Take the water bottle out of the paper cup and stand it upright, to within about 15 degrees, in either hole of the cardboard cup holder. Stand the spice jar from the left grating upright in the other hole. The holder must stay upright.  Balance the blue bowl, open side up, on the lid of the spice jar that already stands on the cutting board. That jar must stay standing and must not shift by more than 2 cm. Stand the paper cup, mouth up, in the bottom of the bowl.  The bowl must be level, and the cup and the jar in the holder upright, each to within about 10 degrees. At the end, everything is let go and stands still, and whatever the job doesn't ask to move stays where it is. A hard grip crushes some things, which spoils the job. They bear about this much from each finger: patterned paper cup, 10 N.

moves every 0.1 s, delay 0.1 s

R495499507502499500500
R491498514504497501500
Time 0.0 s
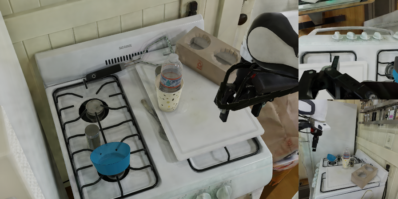C553 R554706390488595472408478467087e627630308

R483495527508494502500
R477493537511492502500
R480493533509493501500
R479494536510492500500
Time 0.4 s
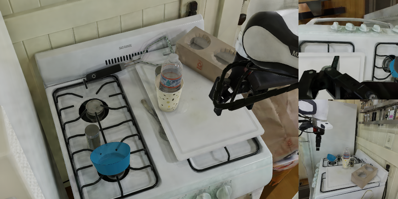C553 R551705395486596477410478463087e627629310

R477494540511491500500
R475493543512490500500
R473493545512490500500
R472493546513490501500
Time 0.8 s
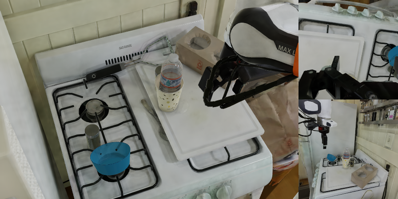C553 R543703406485598487414481454087e623625316

R473493546512490501500
R473494546513490501500
R472494547513490501500
R472495546513490501500
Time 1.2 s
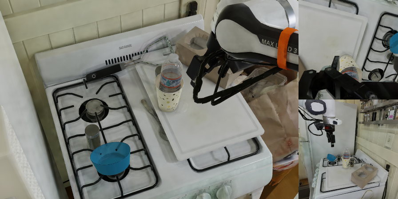C553 R537702417484599496418484446087e619622322

R472495546513490501500
R472496546513490501500
R473496543512490500500
R479497533509492500500
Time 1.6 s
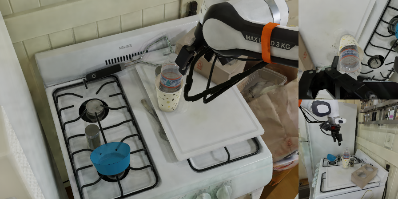C553 R528701430481598508424490436087e613620329

R481497529508493500500
R484496526508494500500
R485496524507494500500
R487496522507495500500
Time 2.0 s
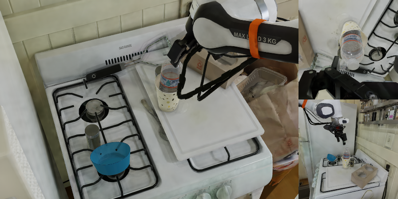C553 R524701437479597513427494432087e610619333

R488497519506496500500
R490497517505496500500
R491497515505496500500
R491496514505496500500
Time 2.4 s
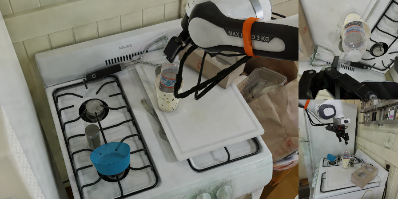C553 R521701442478596517429496429087e608618336

R492496514505497500500
R492497513504497499500
R494497511504497499500
R495497509503498499500
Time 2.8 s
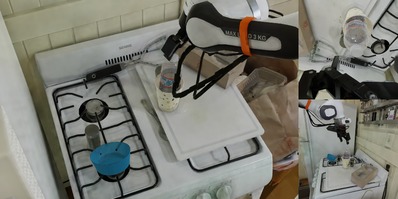C553 R519701444477595519431498428087e607618337

R496497507503498499500
R497496506
R497496505
R497496505
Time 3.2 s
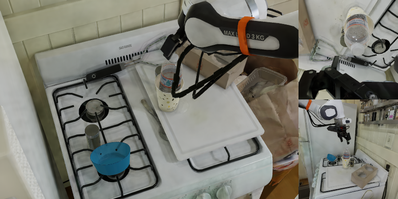C553 R519701445478595520431499427087e606618338

R497497504
R498499503
R499500502
hold
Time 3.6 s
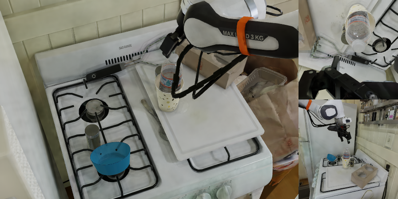C553 R518700446478595521432501427087e606618339

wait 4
R500507502499500501500
R500514504498500502500
R499525506497500503500
R498534507496500503500
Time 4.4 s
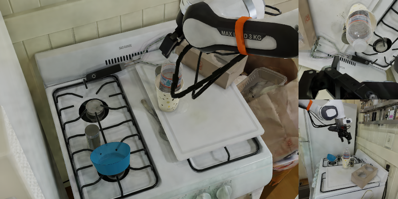C553 R518701447478595521432501426087e605618339

R497536505496501503500
R495534503497501503500
R495525500498501503500
R496518498498500503500
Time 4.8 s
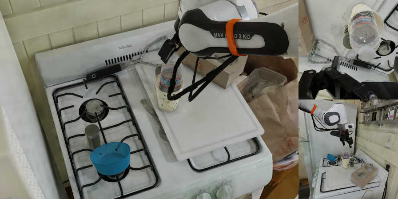C553 R517711450478595520432499426087e602618345

R498510496498500503500
R499505495498501503500
R500502495498501503500
R500502495499501503500
